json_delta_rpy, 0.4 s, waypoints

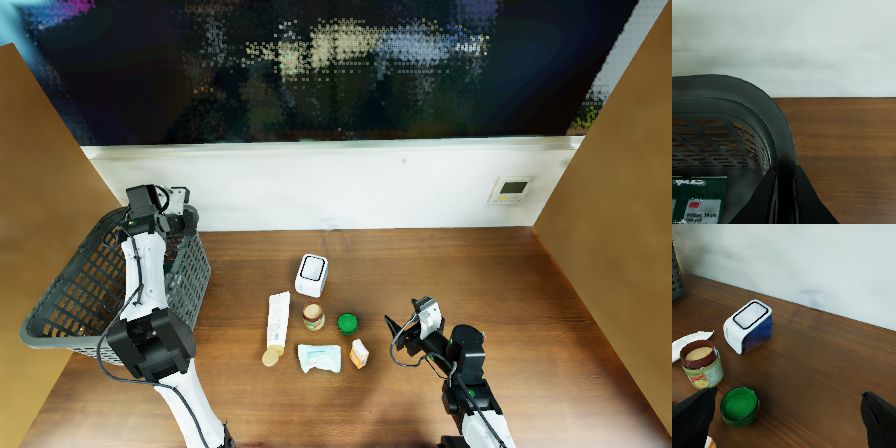R 296 -161 209, 83 51 -22, 52 -85 -1, 79. L 547 427 288, 76 0 -65, 1 -100 1, 11. Camera -48 -7 894, 69 1 -73, 0 -100 -2

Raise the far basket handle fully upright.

{"right": {"rotation": {"roll": -0.1, "pitch": 0.0, "yaw": 0.0}, "grip": 0.80}, "left": {"position": {"x": -1.4, "y": -0.3, "z": 5.5}, "rotation": {"roll": 0.2, "pitch": -4.3, "yaw": 0.3}, "grip": 0.05}}
